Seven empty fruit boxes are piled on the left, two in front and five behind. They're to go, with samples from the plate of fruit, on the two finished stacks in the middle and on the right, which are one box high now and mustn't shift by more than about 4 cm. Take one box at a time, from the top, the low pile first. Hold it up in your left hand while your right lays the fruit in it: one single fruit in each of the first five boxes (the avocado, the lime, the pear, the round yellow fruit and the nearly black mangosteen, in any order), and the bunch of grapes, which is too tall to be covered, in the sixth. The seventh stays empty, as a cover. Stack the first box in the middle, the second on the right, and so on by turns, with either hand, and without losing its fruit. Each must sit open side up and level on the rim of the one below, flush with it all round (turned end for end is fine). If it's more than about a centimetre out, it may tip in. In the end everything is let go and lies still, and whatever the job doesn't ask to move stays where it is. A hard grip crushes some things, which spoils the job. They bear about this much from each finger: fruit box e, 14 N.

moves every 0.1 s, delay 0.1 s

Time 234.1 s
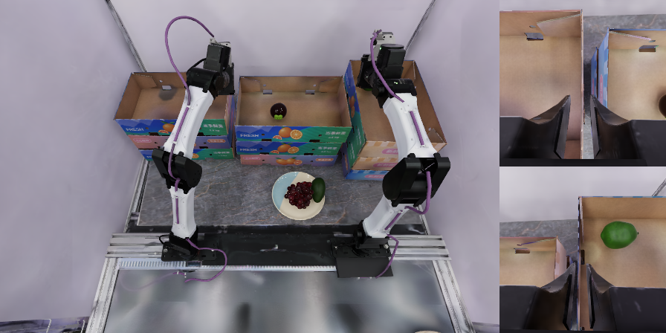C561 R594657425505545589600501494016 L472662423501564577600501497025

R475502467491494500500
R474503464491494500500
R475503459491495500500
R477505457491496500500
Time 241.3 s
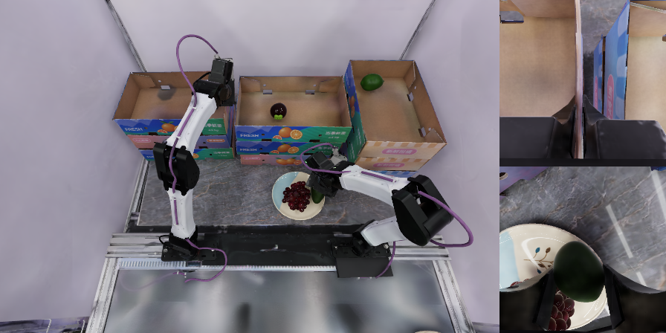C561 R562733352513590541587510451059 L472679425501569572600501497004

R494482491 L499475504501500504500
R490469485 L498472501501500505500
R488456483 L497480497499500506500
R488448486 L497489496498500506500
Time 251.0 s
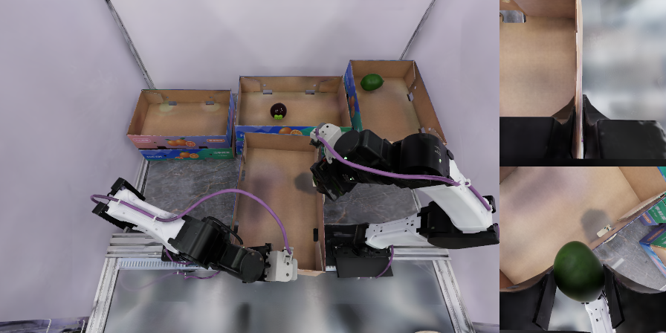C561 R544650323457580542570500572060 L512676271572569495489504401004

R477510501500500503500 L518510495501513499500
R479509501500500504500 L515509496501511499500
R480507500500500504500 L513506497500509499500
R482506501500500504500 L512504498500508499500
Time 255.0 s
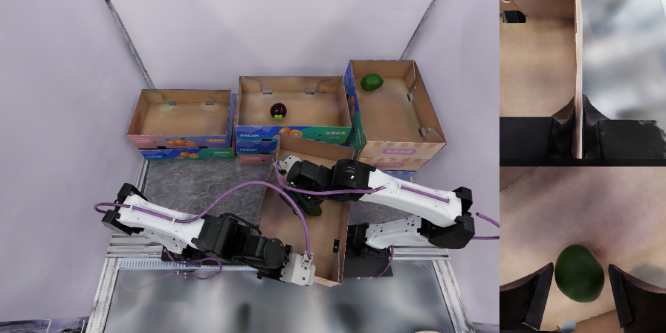C561 R535686321471591529570500571076 L521680270571568482472504404004

R503499501
R502494500501499500500
R502489500
R501468500502499503500
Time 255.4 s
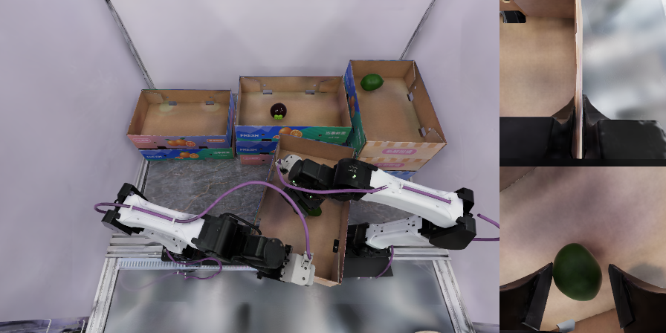C561 R535686322470591529571500571076 L521680270571569483472504404004

R501447500502500505500
R502435505503498507500
R506439509503497505500
R514460519503493502470
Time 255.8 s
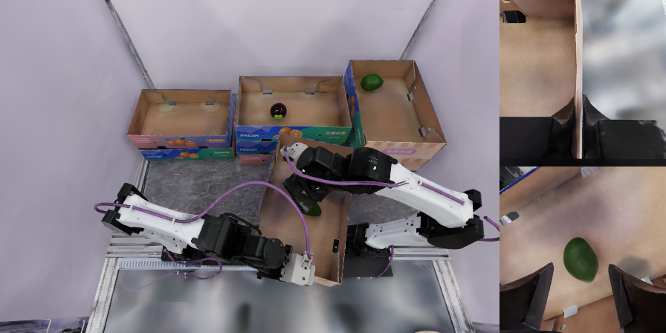C561 R534669323461586533570505571076 L521680270571569483472504404004

R518476527503489500470
R519485533504485501479
R511489521503486501500
R506488522504482504500
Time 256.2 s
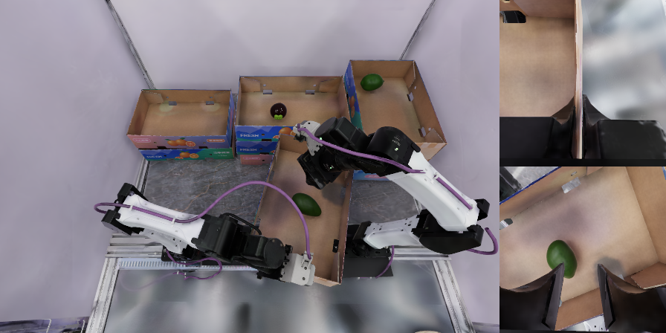C561 R540661334459584535569504573046 L521680270571569483472504404004

R504488525505480507500
R508488536506480509500
R502488531506482508500
R497490530507478509500
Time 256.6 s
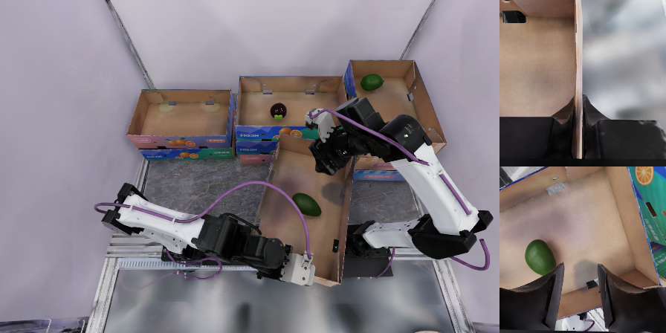C561 R547660343453582532562504579046 L521680270571569483472504404004

R496491533507477509500
R501492540508477510500
R499491532508481509500
R497493530508479510500
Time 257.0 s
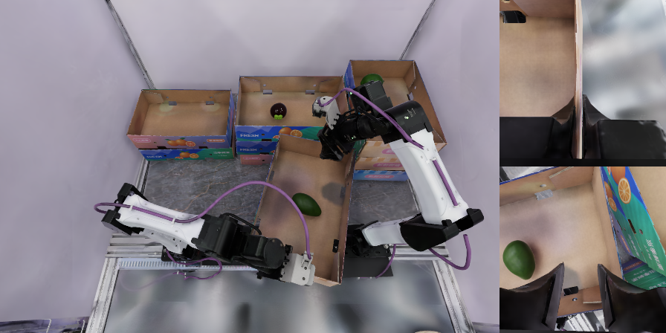C561 R550660354445578528550505586046 L521680270571569483472504404004

R498493531508479510500
R498493530507481510500
R496506521505485508500
R490517506502487506500
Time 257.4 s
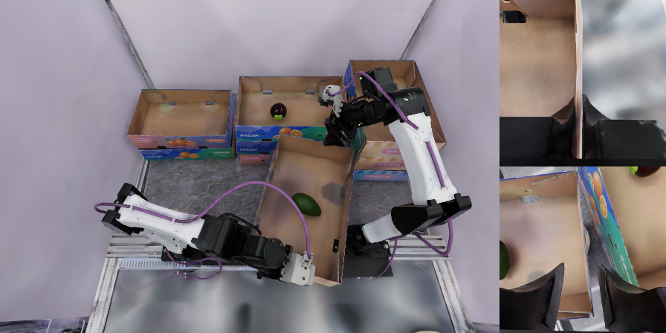C561 R552660365437573525539502592046 L521680270571569483472504404004

R487525499502491505500
R487526500502494505500
R488521502504496505500
R488510503505496505500
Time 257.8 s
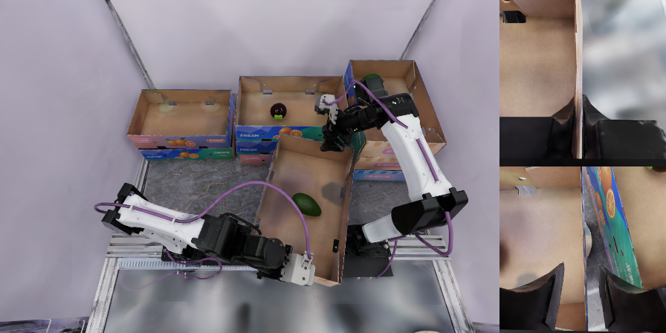C561 R551670365435573519533504594046 L521680270571569483472504404004

R488507504504497505500
R488506503503497504500
R488507500502497504500
R488506499501497504500
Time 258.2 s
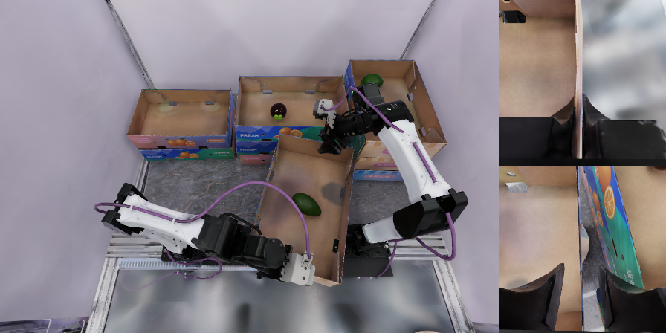C561 R551675367434572521533502595046 L521680270571569483472504404004

R489505498501497504500
R489504498501497504500
R489505497501497504500
R488505496501497504500
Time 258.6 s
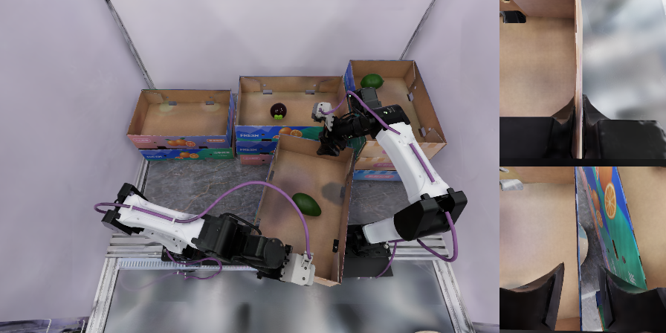C561 R550678368434572522532501595046 L521680270571569483473504404004

R489501496501497504500
R489498496500497503500
R490496497500497503500
R490496496500497503500
